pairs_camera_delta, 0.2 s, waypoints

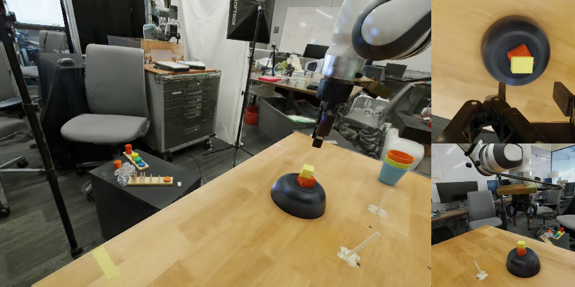R 281 -9 584, -10 89 44, -39 38 -84, 56. Camera 440, 9 -89 -45

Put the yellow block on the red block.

done
